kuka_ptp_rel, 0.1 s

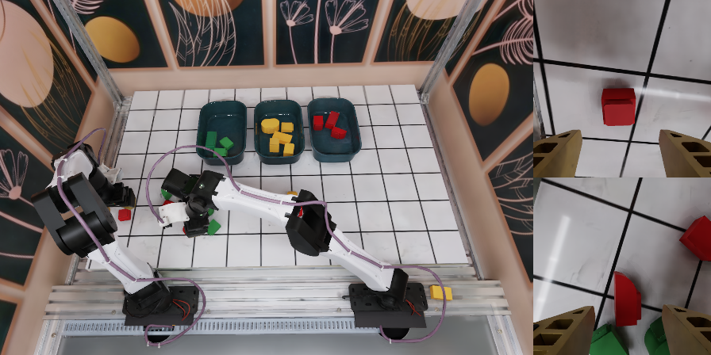R joints 68 146 136 -58 -9 -41, 206 238 63, 0 40 -92, 94 30 13, 49. L joints 31 103 70 -62 0 22, 257 458 59, -6 -4 -100, 15 -99 3, 56. Camera -162 -2 956, 50 2 -87, -1 -100 -2

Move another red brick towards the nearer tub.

R: PTP_REL {A1 0.08, A2 0.08, A3 -2.10, A4 2.69, A5 0.23, A6 0.51}
R: GRIP(49.2)
L: PTP_REL {A1 0.17, A2 -0.08, A3 -2.07, A4 3.11, A5 -0.10, A6 -0.21}
L: GRIP(56.9)
